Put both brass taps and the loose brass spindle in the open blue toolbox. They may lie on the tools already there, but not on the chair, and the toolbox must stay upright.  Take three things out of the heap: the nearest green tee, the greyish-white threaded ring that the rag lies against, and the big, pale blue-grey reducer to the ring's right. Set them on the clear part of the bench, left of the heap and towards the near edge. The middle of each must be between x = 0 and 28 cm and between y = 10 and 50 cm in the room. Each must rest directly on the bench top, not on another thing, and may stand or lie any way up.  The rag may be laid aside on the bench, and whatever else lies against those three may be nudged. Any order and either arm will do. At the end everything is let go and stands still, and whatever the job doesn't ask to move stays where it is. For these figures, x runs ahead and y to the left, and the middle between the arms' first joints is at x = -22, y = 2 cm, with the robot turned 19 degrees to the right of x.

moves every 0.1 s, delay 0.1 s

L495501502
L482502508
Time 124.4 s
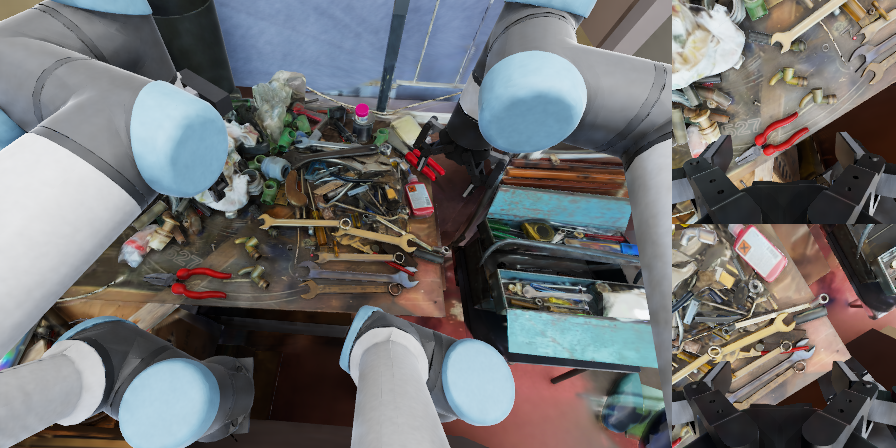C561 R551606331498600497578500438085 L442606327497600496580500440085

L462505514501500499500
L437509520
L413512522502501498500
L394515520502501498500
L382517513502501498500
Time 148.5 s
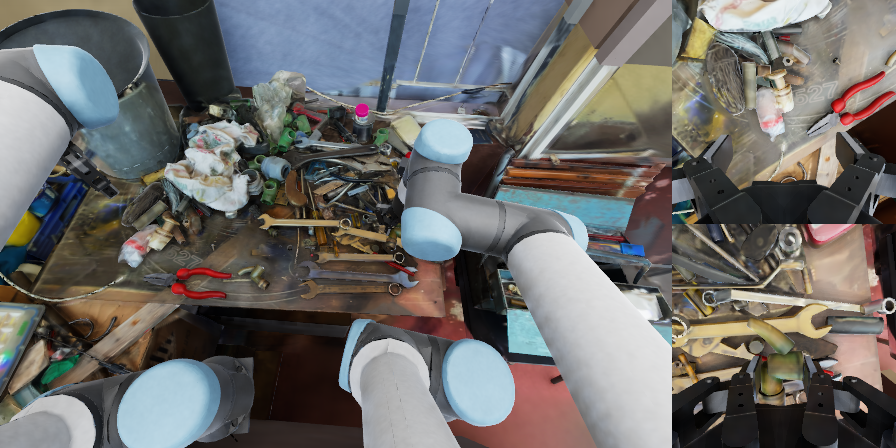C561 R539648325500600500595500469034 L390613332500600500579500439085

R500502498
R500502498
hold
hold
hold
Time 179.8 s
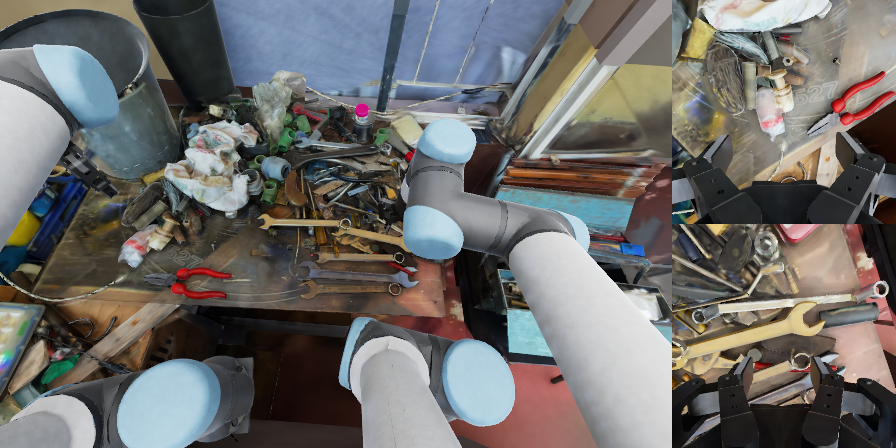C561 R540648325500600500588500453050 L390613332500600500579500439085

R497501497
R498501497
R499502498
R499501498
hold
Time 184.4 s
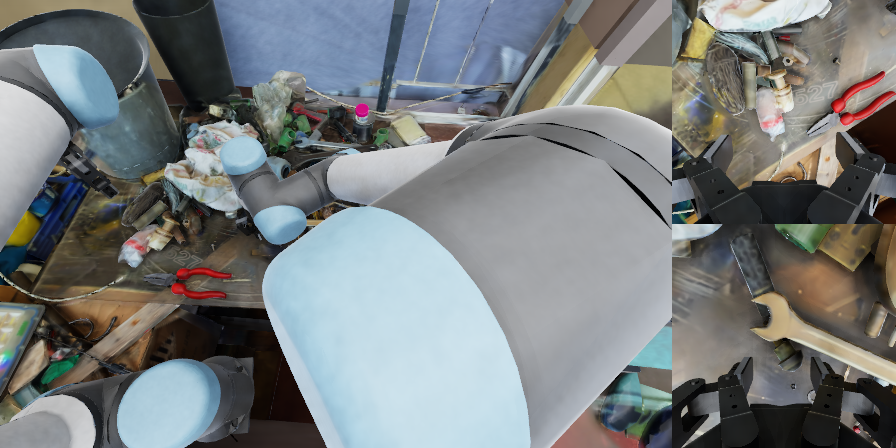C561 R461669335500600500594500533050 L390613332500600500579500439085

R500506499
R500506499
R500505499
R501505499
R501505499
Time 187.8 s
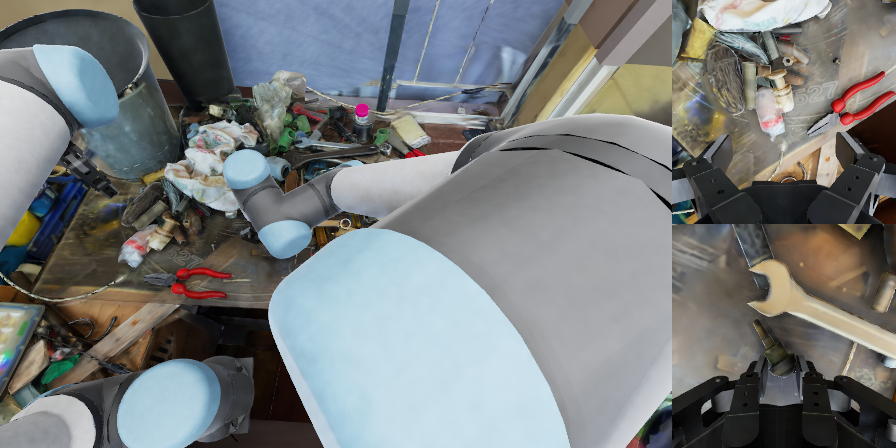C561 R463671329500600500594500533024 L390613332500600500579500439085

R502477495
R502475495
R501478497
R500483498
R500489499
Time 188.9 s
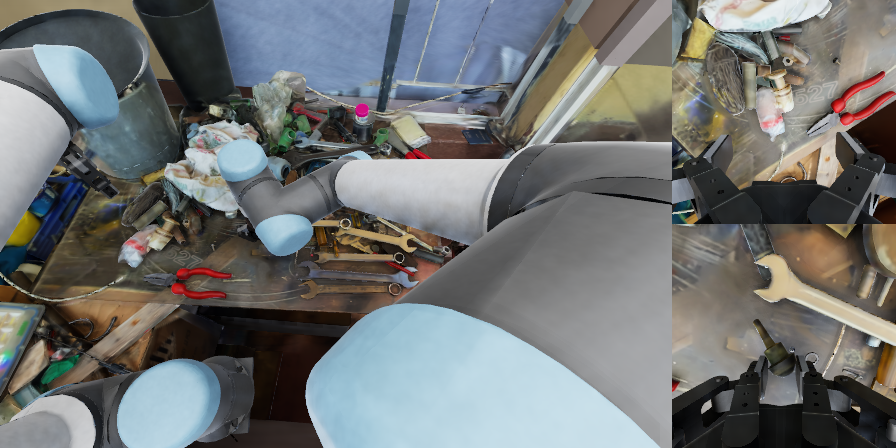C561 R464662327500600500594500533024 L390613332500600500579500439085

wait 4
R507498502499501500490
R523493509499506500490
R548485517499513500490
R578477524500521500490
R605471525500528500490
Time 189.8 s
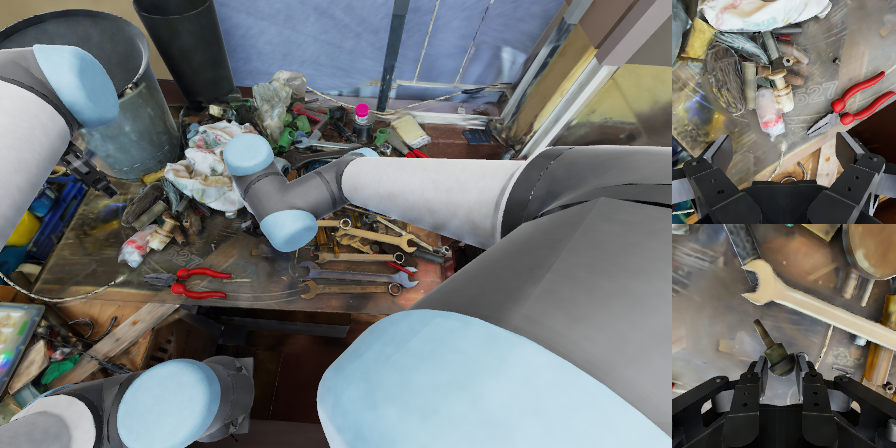C561 R468660330500600500596500529024 L390613332500600500579500439085

R627469520500535500490
R604476512500529500490
R611478502500532500490
R612482491499534500490
R617485481499537500490
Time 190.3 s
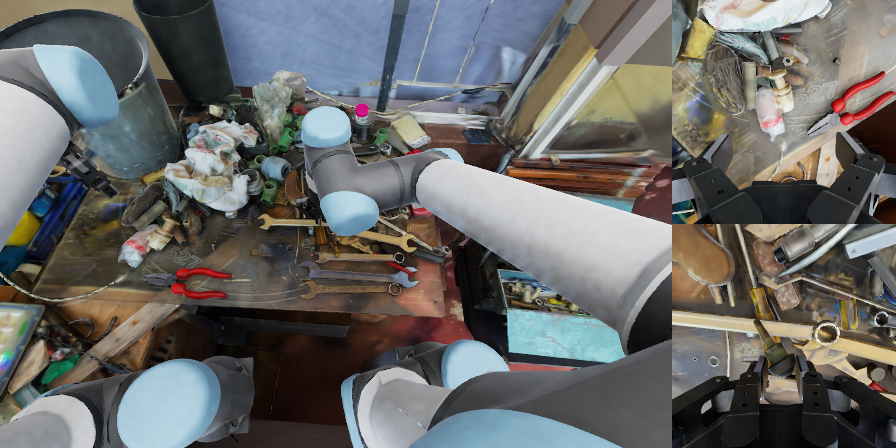C561 R504651335500600500600500495024 L390613332500600500579500439085

R614489472499539500490
R601494467500537500490
R582498466500532500490
R559501472500524500490
R537502480500516500490
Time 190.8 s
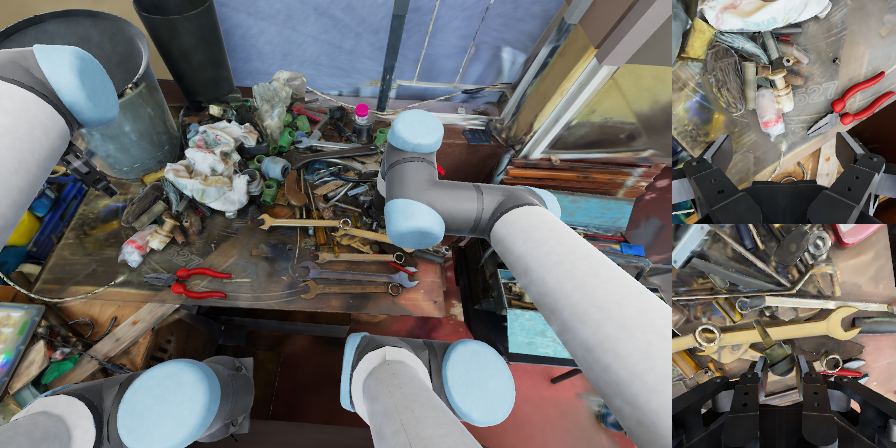C561 R534648327500600500591500459024 L390613332500600500579500439085

R521502487499509500490
R510502492499505501490
R505502495
R502502497
R501502498
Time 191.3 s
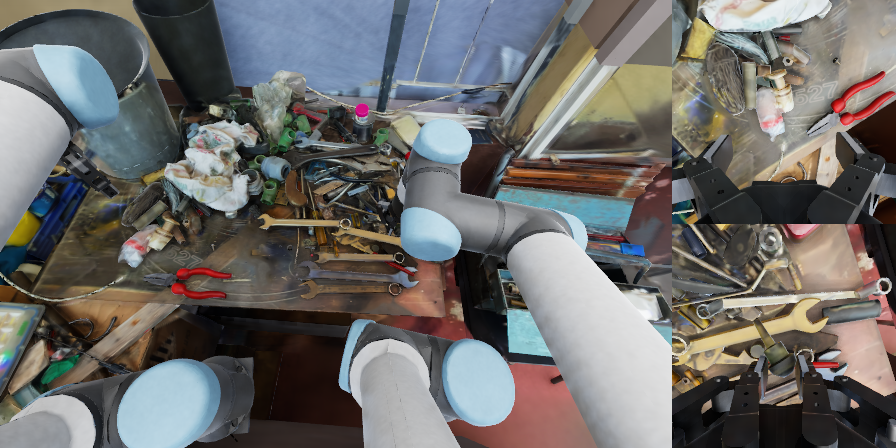C561 R539648324500600500588500453024 L390613332500600500579500439085

R500502499
hold
hold
R503501502500501500490
R513503509500504500490
R529505518500509499490
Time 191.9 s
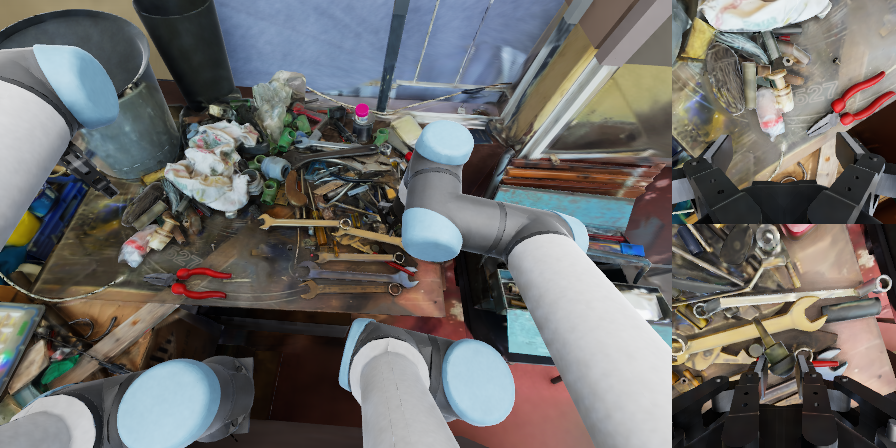C561 R540648324500600500588500452024 L390613332500600500579500439085

R549508529500516499490
R572512537500522499490
R596517541500528499490
R618522539501534500490
R598518529501527500490
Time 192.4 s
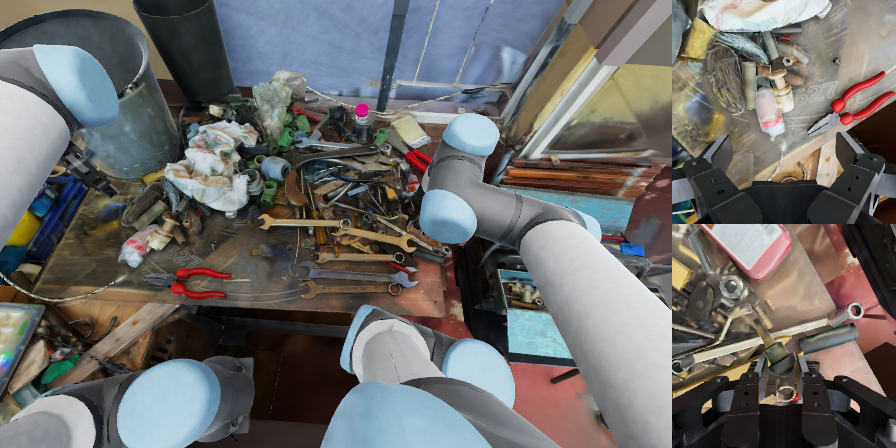C561 R558652333500600499576500435024 L390613332500600500579500439085

R613523521501530500490
R627528511500533499490
R604523506500527499490
R620529494500530499490
R630534480500533499490
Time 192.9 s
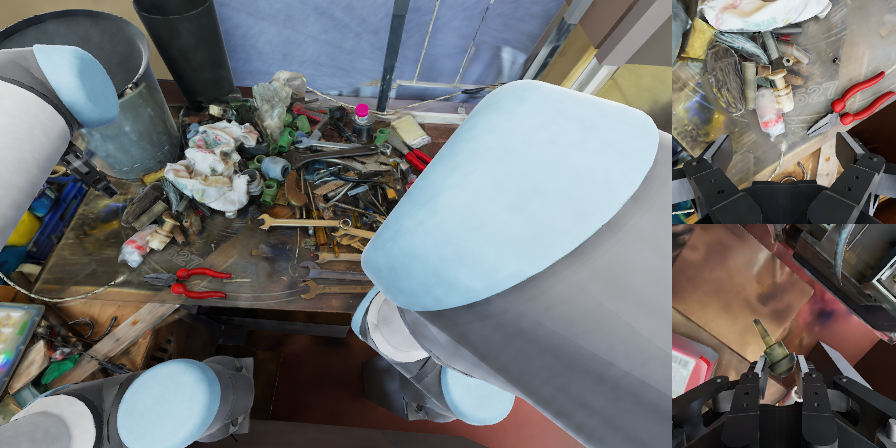C561 R589659338499600500554500416024 L390613332500600500579500439085

R606528480500526499490
R615534466500529499490
R618538453500531499490
R593531460500525499490
R595534449500526500490
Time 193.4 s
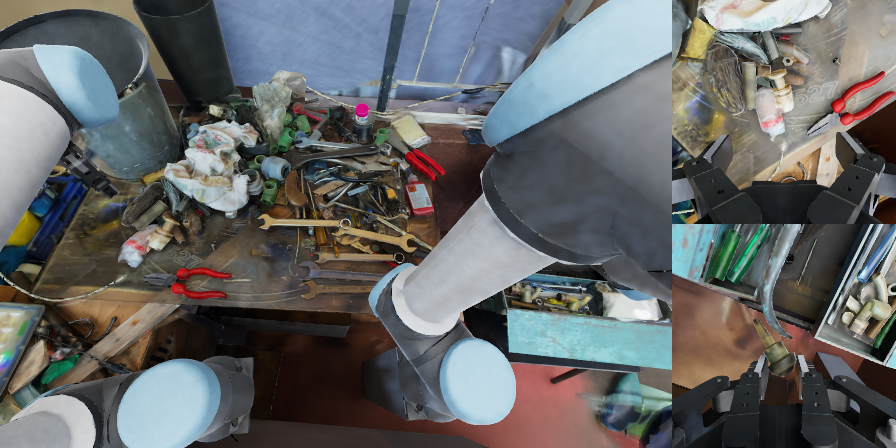C561 R623669330499600500527500404024 L390613332500600500579500439085

R590535442500525500490
R586535438500525500490
R575533440500522499490
R557526452500517499490
R538517467500512499490
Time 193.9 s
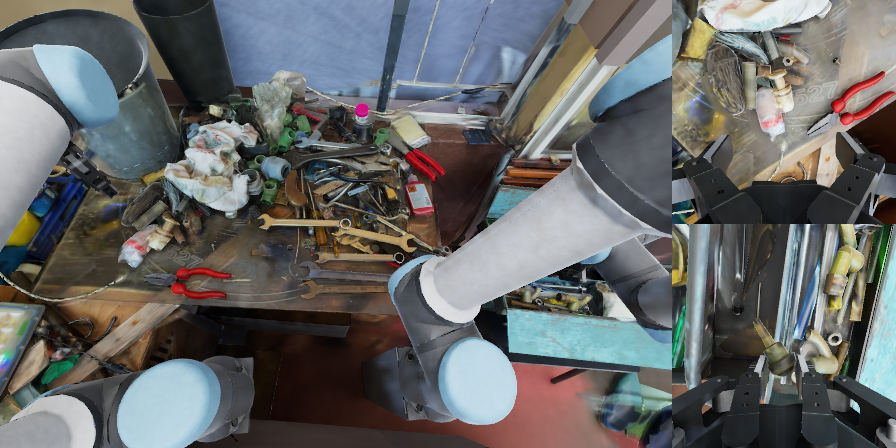C561 R650680312499600500499500400024 L390613332500600500579500439085

R522510480500507499490
R513505490500504499490
R507502496
R505501499
R503500500
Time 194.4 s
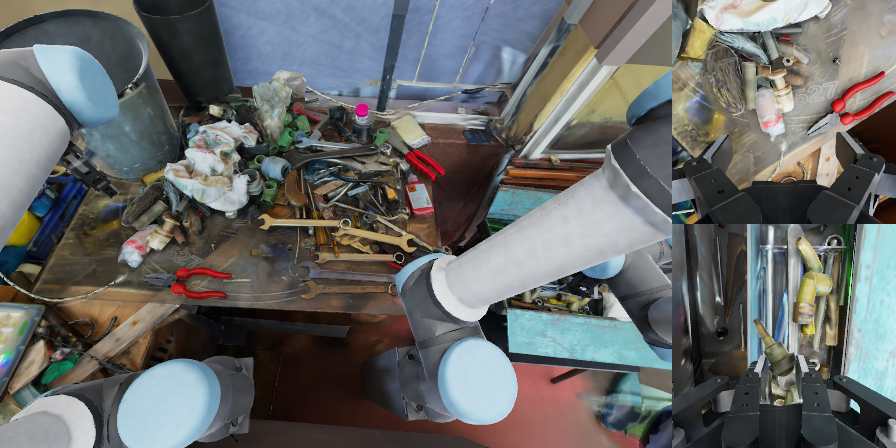C561 R655682307500600500493500400024 L390613332500600500579500439085

R503500500
hold
hold
hold
hold
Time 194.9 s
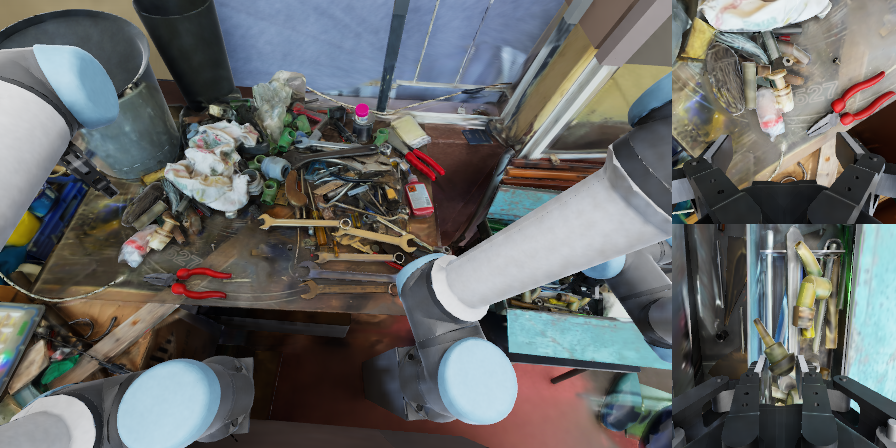C561 R656682307500600500493500400024 L390613332500600500579500439085

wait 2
R499506500
R499512499
R499517499
R499522499
R498518499
R498519499
R498520499
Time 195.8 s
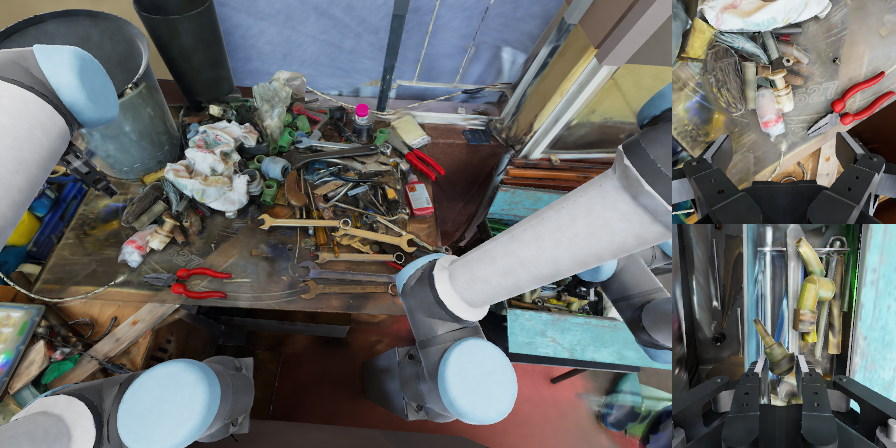C561 R656687306501600500493500400024 L390613332500600500579500439085

R498520499
R498519499
R498518499
R499515499
R499512499
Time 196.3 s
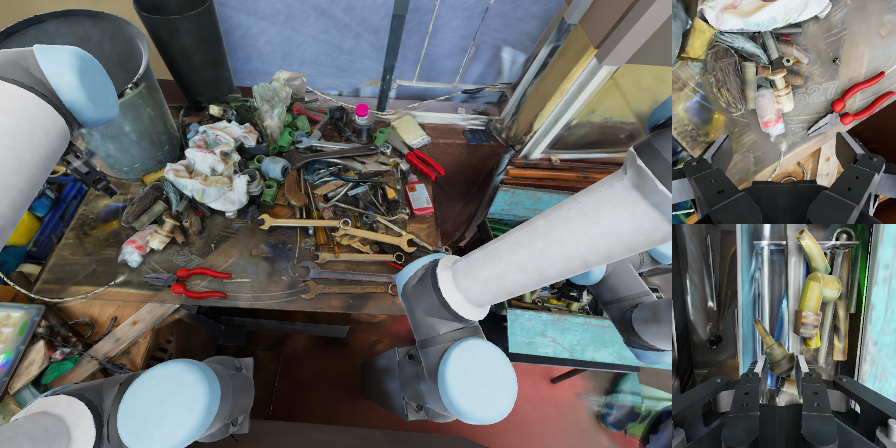C561 R656693306501600500493500400024 L390613332500600500579500439085

R499508499
R498506499
R498503500500500501514
R498502500500500501513
R498500500500500501513
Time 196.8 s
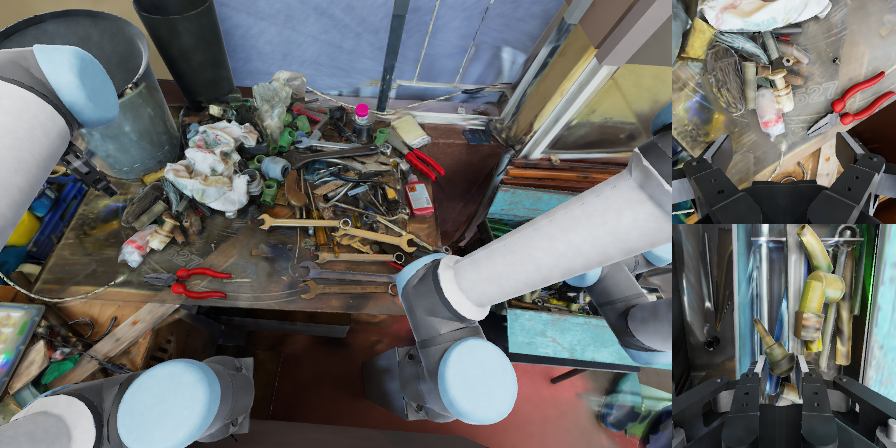C561 R656694306500600500493500400024 L390613332500600500579500439085

R499499500500500501513
R499493500500500500512
R500487500
R500481500
R500477500
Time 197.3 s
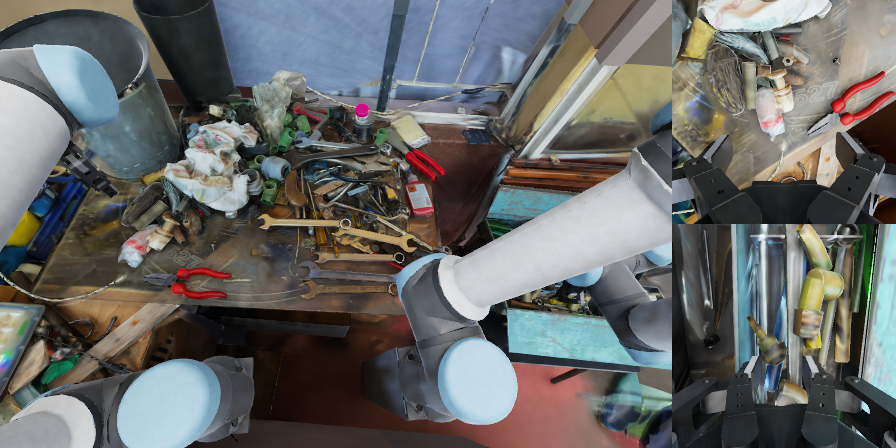C561 R656694306500600500493500400037 L390613332500600500579500439085

R500475500500500500523
R501473500500500500523
R501473500500500500523
R501478500500500500523
R501484500500500499513
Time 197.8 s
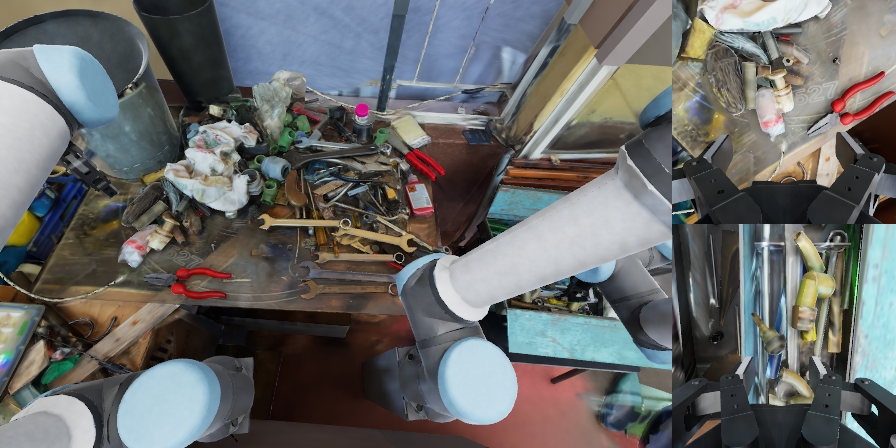C561 R655687306499600500493500400053 L390613332500600500579500439085

R501490500
R501494500
R501496500
R500497500
R500498501
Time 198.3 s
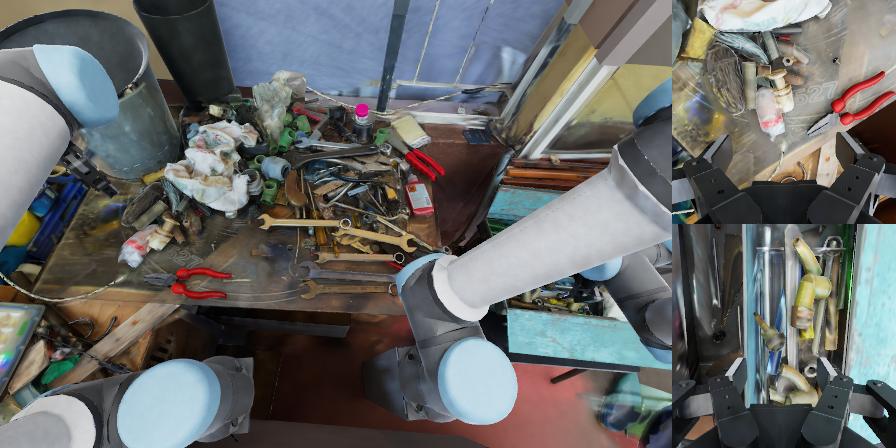C561 R656684306500600500493500400060 L390613332500600500579500439085

hold
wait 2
L505504507499502501500
L519513526497507502500
L542527552494513504500
L571544579491521507500
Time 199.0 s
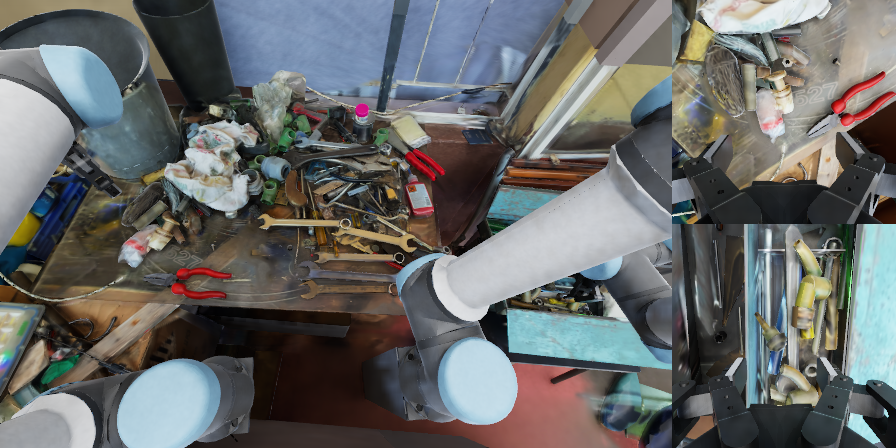C561 R656684306500600500493500400060 L391614334500600499578500438085

L564539569493518506500
L587551579492522509500
L606560580492525511500
L589549563493521509500
L602555560494522510500
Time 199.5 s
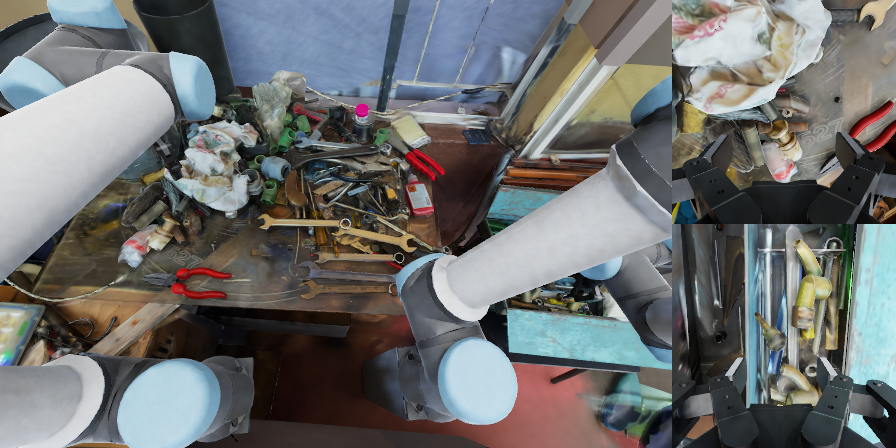C561 R656684306500600500493500400060 L413627356491599491564499423085

L601554549495521510500
L589547538496518508500
L566535526497513506500
L542522515498508504500
L523512508499505502500
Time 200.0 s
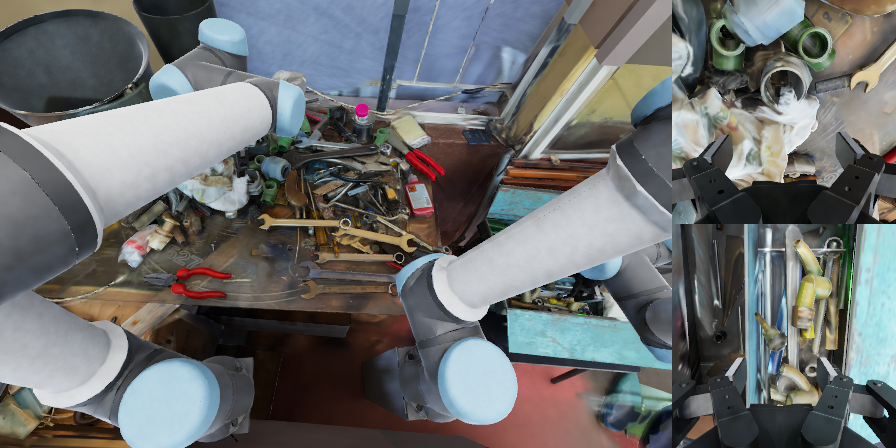C561 R656684306500600500493500400060 L440642370480597489547500412085

L511506504
L505503503
L503501502
L502500502
hold
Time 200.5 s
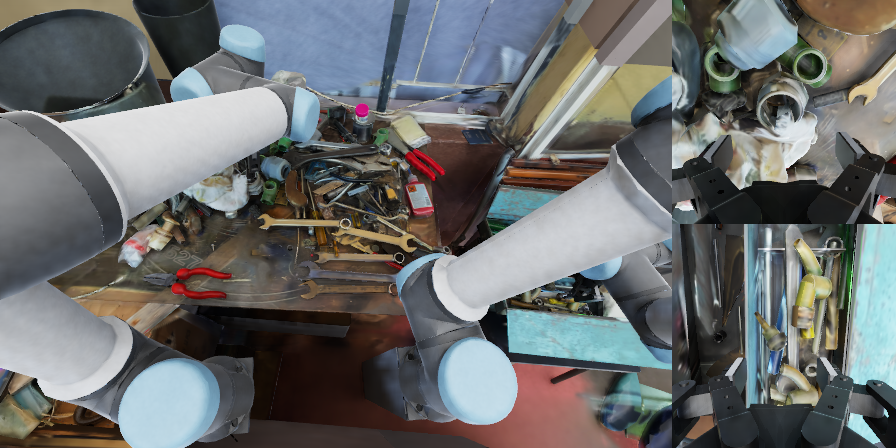C561 R656684306500600500493500400060 L444644371478597489544500410085

hold
hold
hold
hold
L498506500500499500482
L498512500500499500482
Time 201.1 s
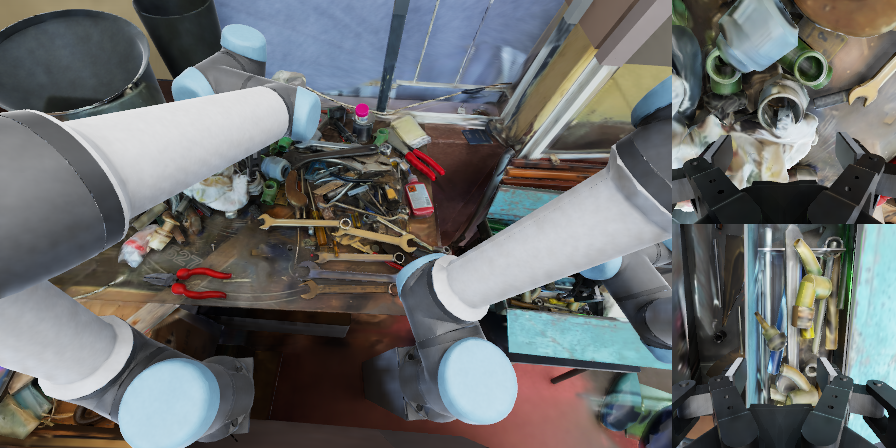C561 R656684306500600500493500400060 L445644371478597489544500410085

L497517500500499500482
L497520499
L496520499500500500491
L496519499
L496518499
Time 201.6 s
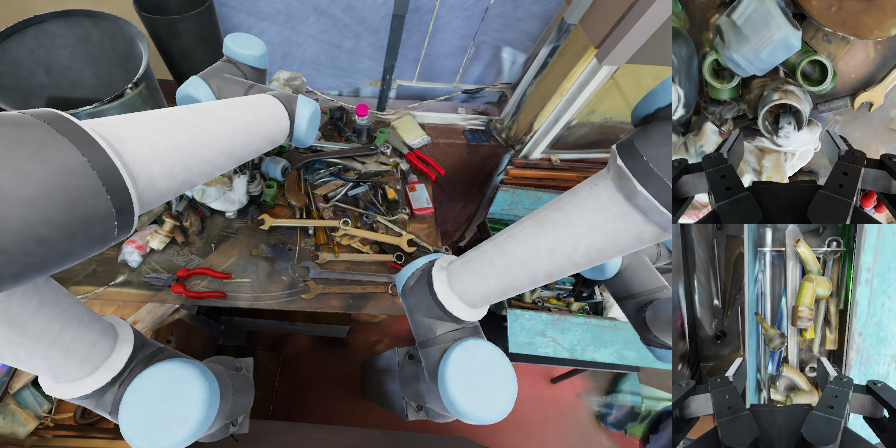C561 R656684306500600500493500400060 L445648372479597490544500410067

L497517499
L497515499
L497514499
L497513498
L498512498
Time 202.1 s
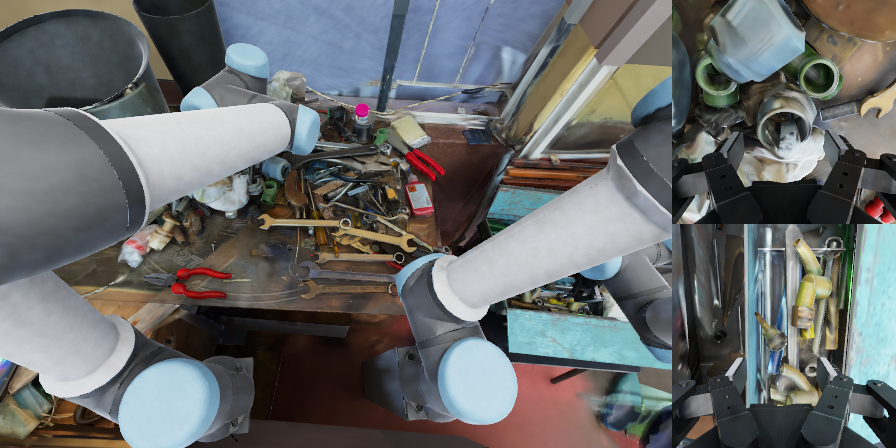C561 R656684306500600500493500400060 L444653372479597490544500410067

L498511498
L498510498
L498509498
L498508498
L498508498
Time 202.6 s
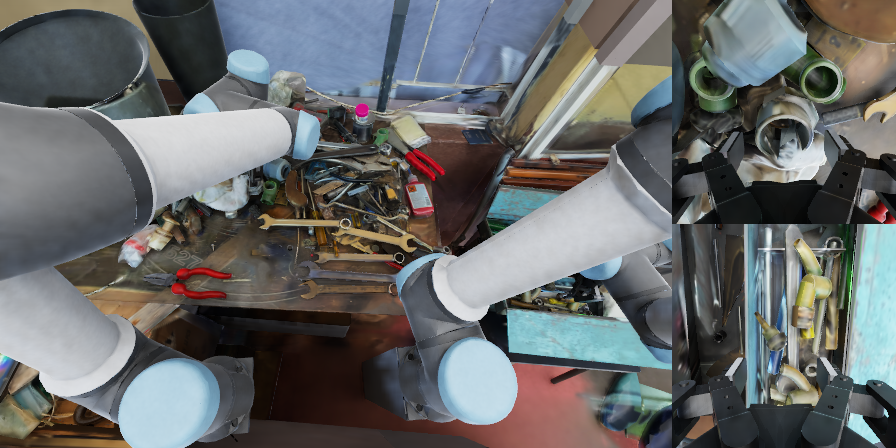C561 R656684306500600500493500400060 L444655372479597490544500410067

L498507498
L498507499
L498506499
L498506499
L498506498
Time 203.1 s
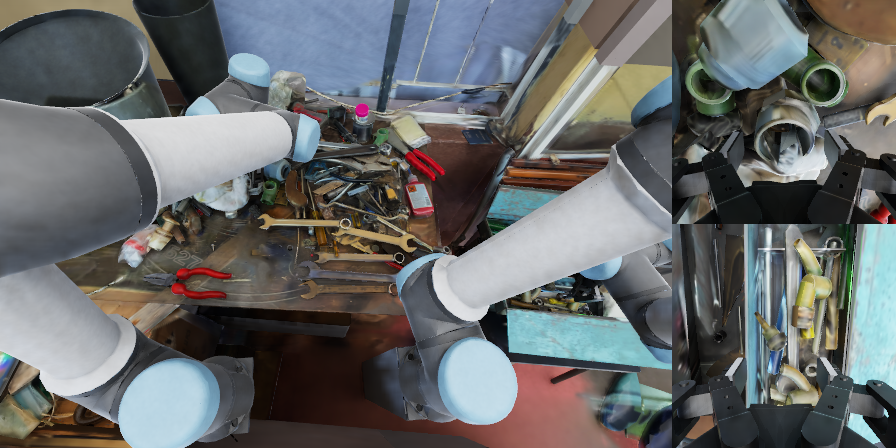C561 R656684306500600500493500400060 L444657372479597490544500410067

L498506498
L498506498
L498506498
L498506498
L498506498
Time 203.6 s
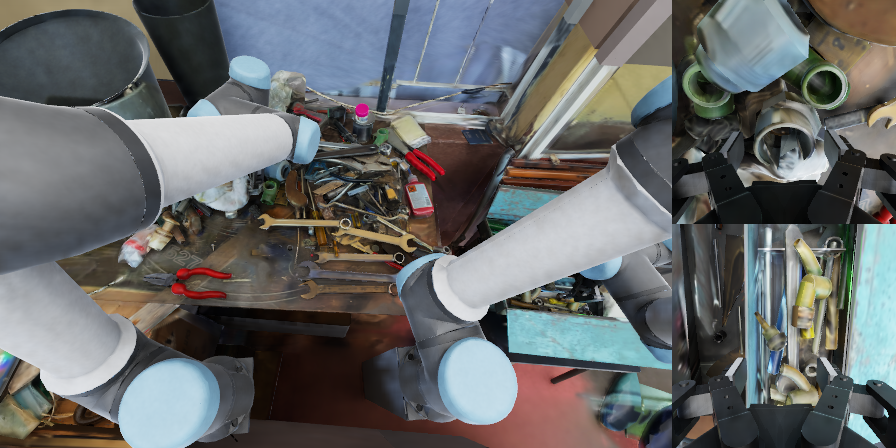C561 R656684306500600500493500400060 L444658372479597490544500410067

L498505498
L498504498
L498503498
L498503498
L498502498
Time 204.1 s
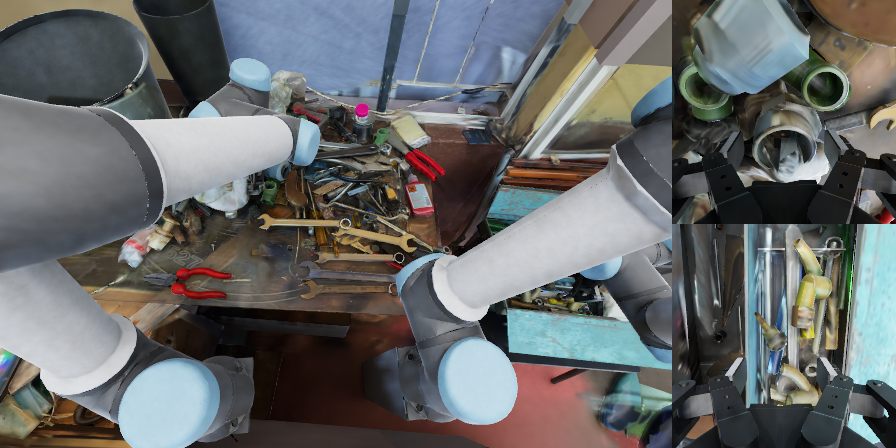C561 R656684306500600500493500400060 L444659372479597490544500410067

L498502499
hold
hold
hold
L500499500500500500460
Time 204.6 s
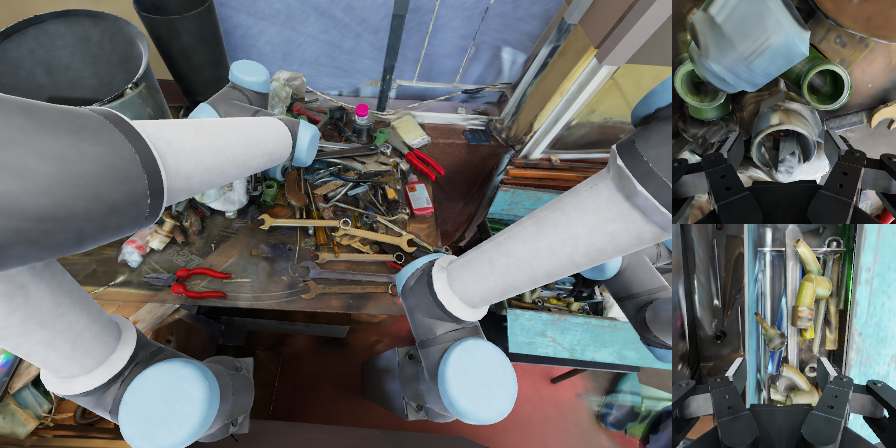C561 R656684306500600500493500400060 L444660371479597489544500410067

L501498500500500500460
L501498500500500500460
L501498500
L501498501500500500460
L501498501500500500460
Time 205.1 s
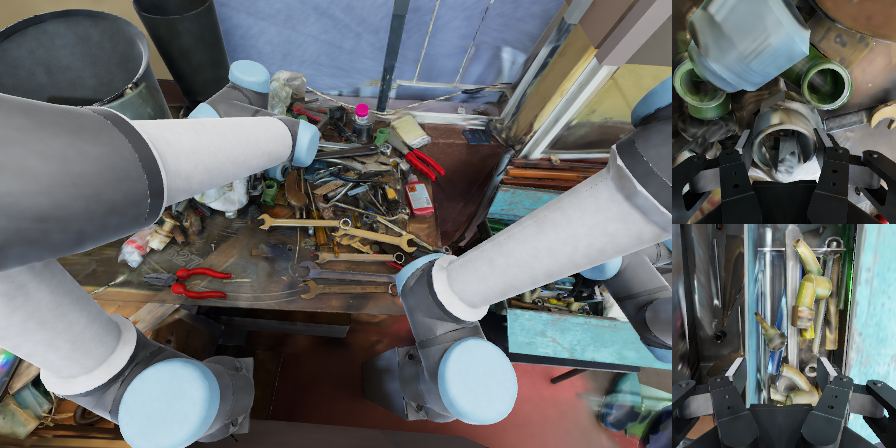C561 R656684306500600500493500400060 L443660371478597489544500410049

L501492501500500500460
L501486501500500500460
L502480500
L502476500
L502477500
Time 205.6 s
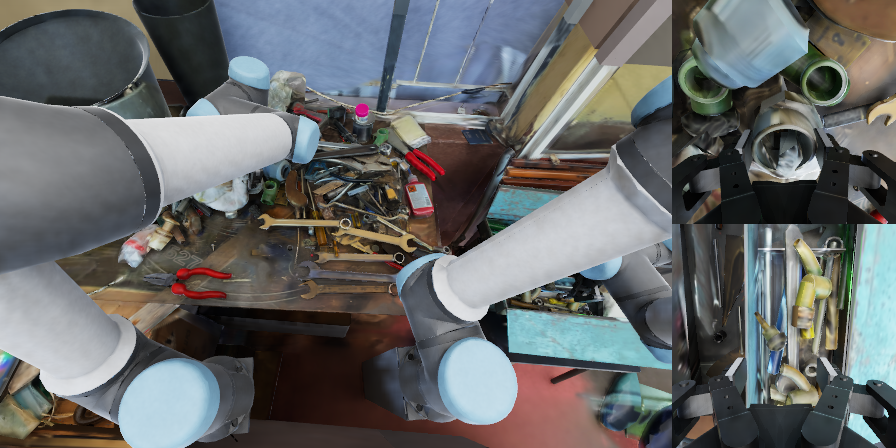C561 R656684306500600500493500400060 L443657371478597489544499410049

L506479497
L510482494
L513483491
L513486491
L515489489
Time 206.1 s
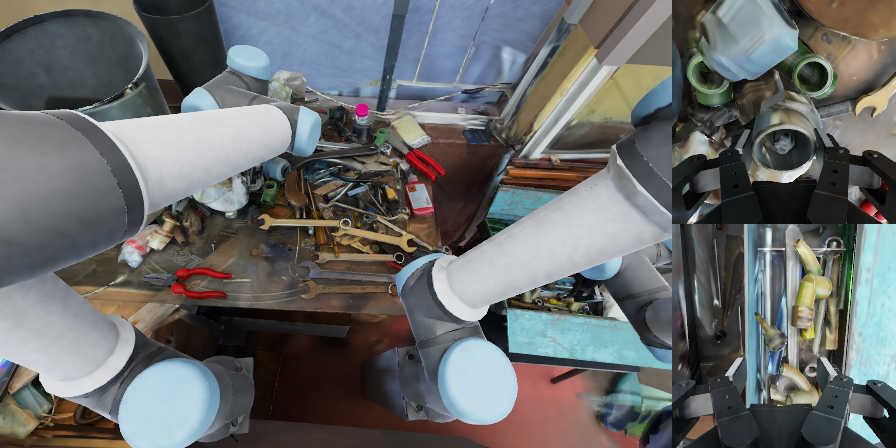C561 R656684306500600500493500400060 L445652370478597489544500410049

L516493488
L517495487
L517496486
L517497487
L516497487
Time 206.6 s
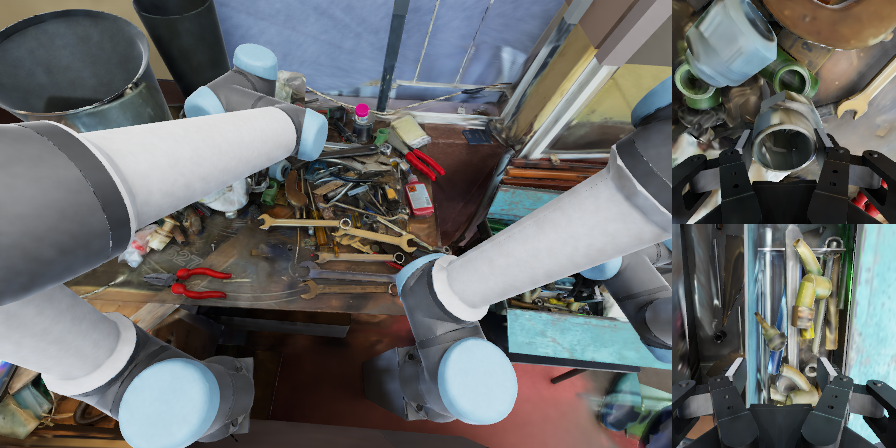C561 R656684306500600500493500400060 L449650367478597489544500410049

L514497488
L513497489
L511498490
L511493491
L510489491
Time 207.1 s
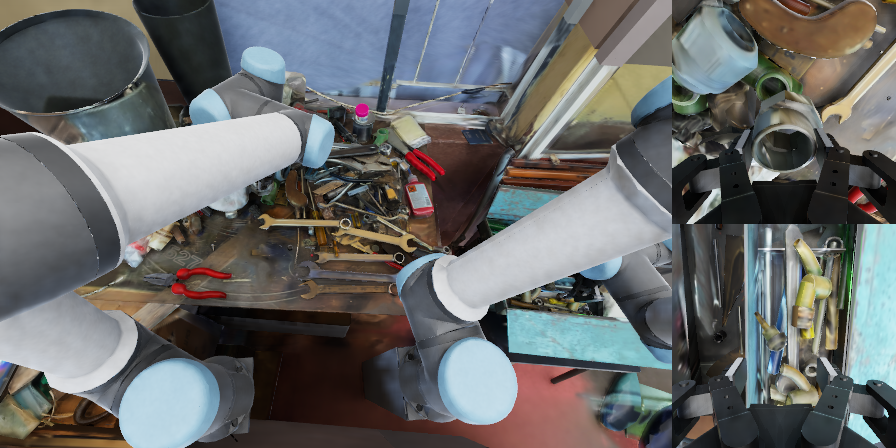C561 R656684306500600500493500400060 L453649363478597489544500410049

L511484491
L511481491
L509483493
L507487496
L505491498
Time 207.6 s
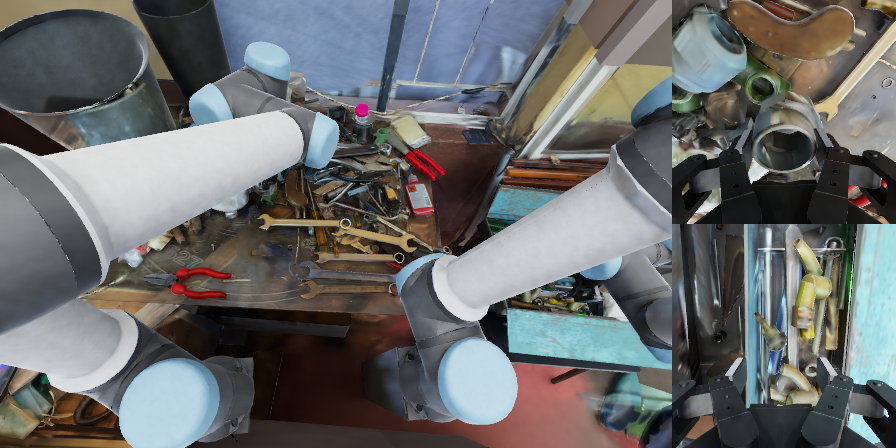C561 R656684306500600500493500400060 L456645361478597489544500410049

L504494499
L503496500
L503497500
L502498500
L501499500
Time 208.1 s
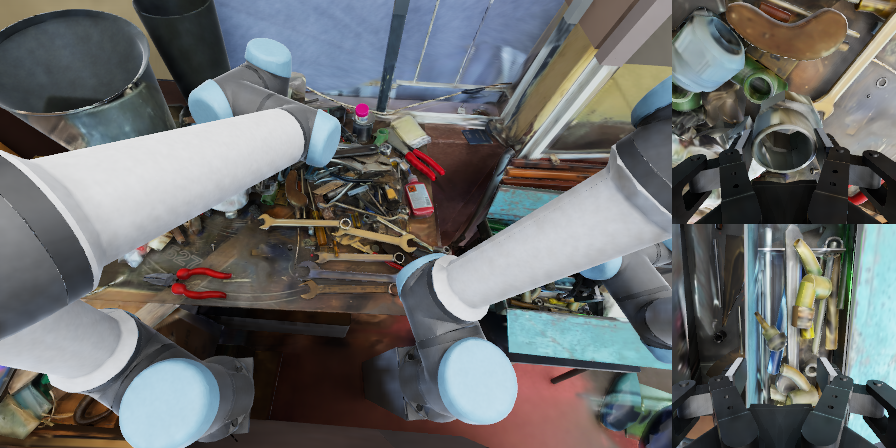C561 R656684306500600500493500400060 L456643361478597489544500410049

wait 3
L498501499
L492501496500503500490
L483502492500507499490
L472503486500512498490
L461505480500517498490
L451507474501521498490
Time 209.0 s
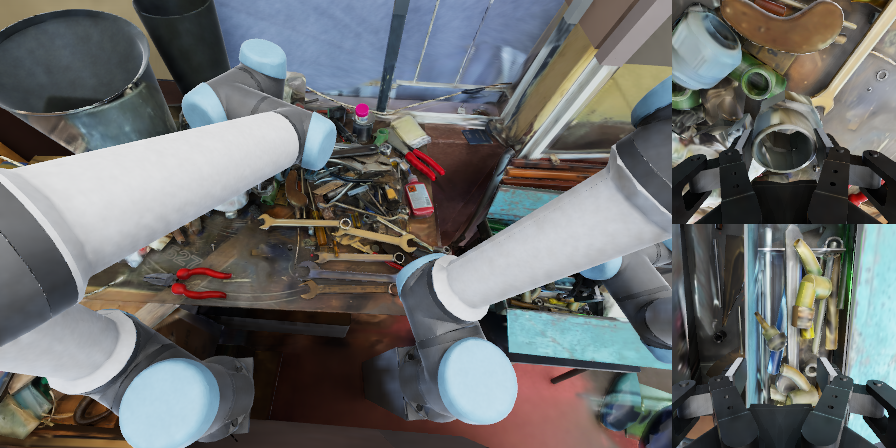C561 R656684306500600500493500400060 L453643359479597491538499408049

L444509467501525498490
L438511462501528498490
L434513456501531499490
L433515452501532499490
L433517448501533500490
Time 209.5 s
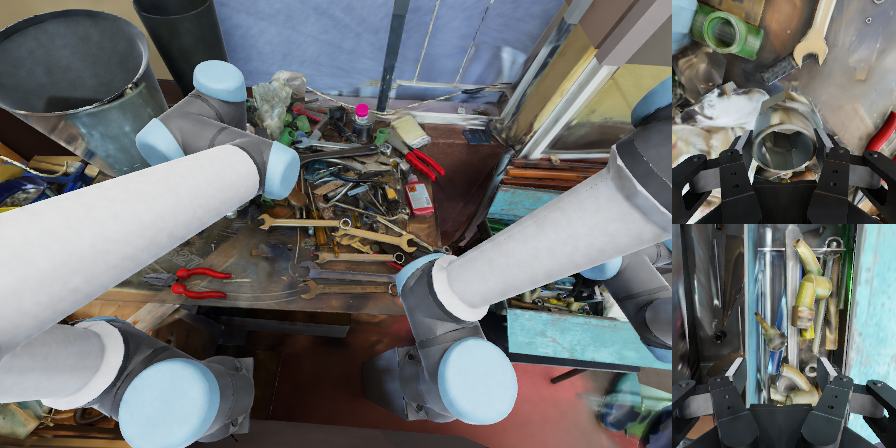C561 R656684306500600500493500400060 L438646350480598497514500401049

L436518446501533501490
L440519446501531502490
L445519448500529503490
L451519451500527504490
L459517456500523504490
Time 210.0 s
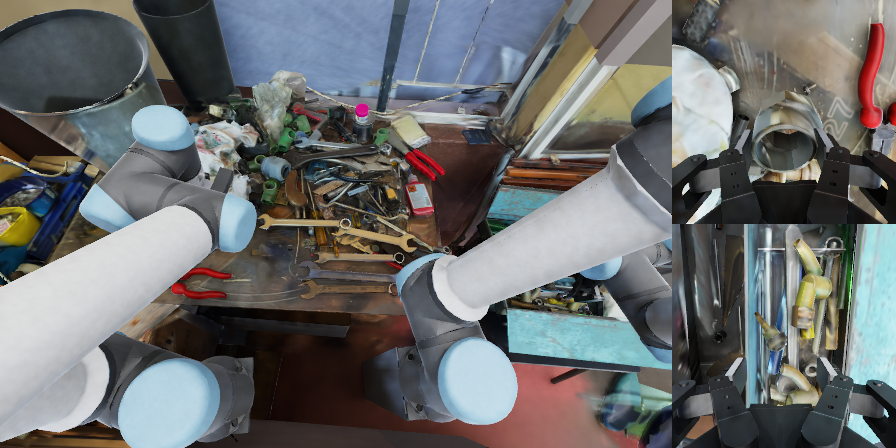C561 R656684306500600500493500400060 L420650335480598505481501402049

L467515463500519503490
L475512472500514503490
L483508482500509502490
L490505489500505501490
L494503494
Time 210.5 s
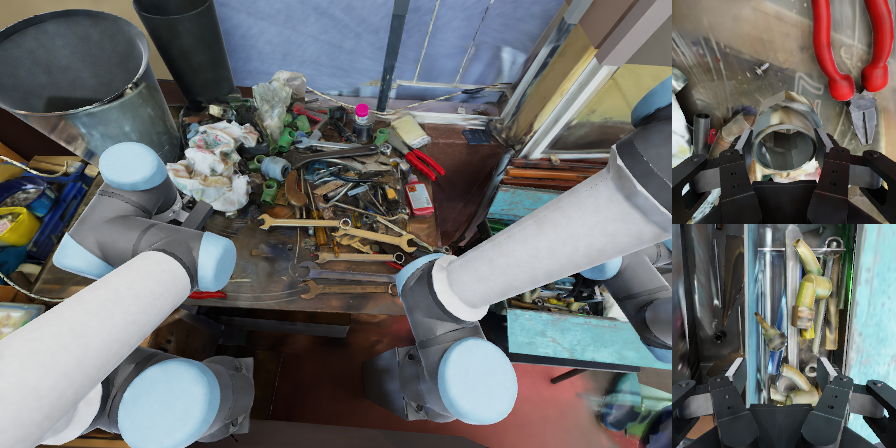C561 R656684306500600500493500400060 L411654325478597509463500407049

L496502496
L497502497
L497502498
L498502498
L499501499
